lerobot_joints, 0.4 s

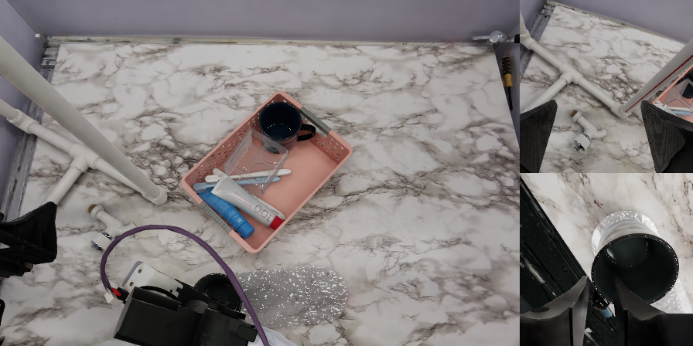R joints 73 109 91 -50 4 9, 123 96 113, 16 35 -92, 90 -44 -1, 25. L joints 16 32 41 -20 13 -14, 255 335 273, 98 6 -20, 11 -96 27, 86. Camera 148 0 756, 34 1 -94, 2 -100 0
{"right_j1.pos": 73.1, "right_j2.pos": 108.8, "right_j3.pos": 91.0, "right_j4.pos": -49.6, "right_j5.pos": 4.0, "right_j6.pos": 8.6, "right_grip.pos": 28, "left_j1.pos": 16.5, "left_j2.pos": 32.3, "left_j3.pos": 40.7, "left_j4.pos": -19.5, "left_j5.pos": 13.0, "left_j6.pos": -13.9, "left_grip.pos": 100}

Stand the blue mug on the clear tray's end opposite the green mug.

{"right_j1.pos": 71.9, "right_j2.pos": 105.0, "right_j3.pos": 90.4, "right_j4.pos": -51.7, "right_j5.pos": 14.8, "right_j6.pos": 27.6, "right_grip.pos": 29, "left_j1.pos": 16.5, "left_j2.pos": 32.3, "left_j3.pos": 40.7, "left_j4.pos": -19.5, "left_j5.pos": 13.0, "left_j6.pos": -13.9, "left_grip.pos": 100}
